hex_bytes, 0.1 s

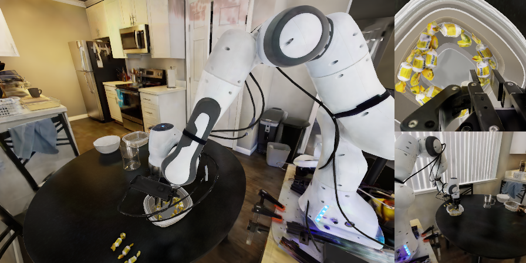R -153 535 481, -12 99 4, -95 -13 28, 21. Camera 578, 0 41 91, 100 0 0

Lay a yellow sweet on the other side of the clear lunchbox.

8067FF8238018067DFBF2
